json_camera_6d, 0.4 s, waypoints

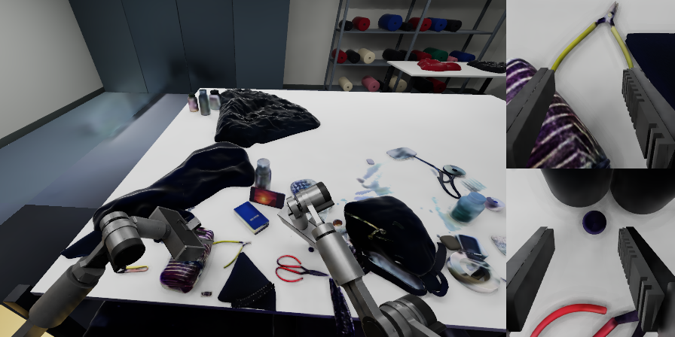R 200 256 780, 33 53 79, 68 45 -58, 32. L -148 221 701, 43 35 83, 66 51 -55, 33. Base. Camera 763, 0 -79 -61
{"right": {"position": [0.200, 0.256, 0.780], "rotation": [0.660, -0.722, 0.208, 0.676, 0.450, -0.583], "gripper": 0.032}, "left": {"position": [-0.148, 0.221, 0.701], "rotation": [0.618, -0.786, 0.017, 0.660, 0.507, -0.554], "gripper": 0.033}, "base": [0.000, 0.000, 0.000]}

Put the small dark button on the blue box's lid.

{"right": {"position": [0.220, 0.290, 0.817], "rotation": [0.725, -0.650, 0.228, 0.622, 0.476, -0.622], "gripper": 0.032}, "left": {"position": [-0.148, 0.222, 0.701], "rotation": [0.620, -0.784, 0.015, 0.657, 0.509, -0.556], "gripper": 0.033}, "base": [0.000, 0.000, 0.000]}
